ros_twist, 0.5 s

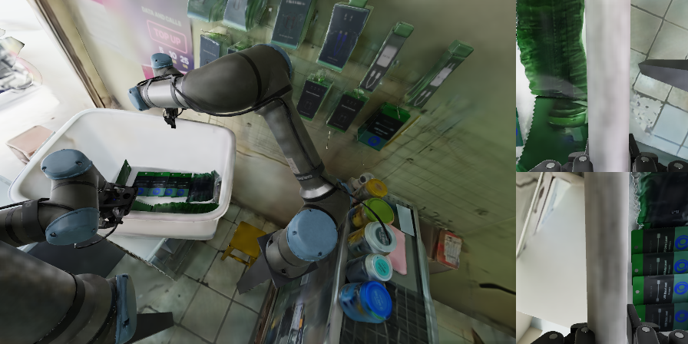R 751 -47 -34, 0 0 -100, -92 39 0, 26. L 310 190 -35, 0 0 -100, -92 39 0, 26. Camera -59 -40 663, 49 -36 -80, -37 -91 19

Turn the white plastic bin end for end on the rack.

right_twist: {linear: {x: 0.000, y: 0.000, z: 0.032}, angular: {x: 0.00, y: 0.00, z: 0.00}}
right_gripper: {position: 0.000}
left_twist: {linear: {x: 0.000, y: 0.000, z: 0.034}, angular: {x: 0.00, y: 0.00, z: 0.00}}
left_gripper: {position: 0.000}
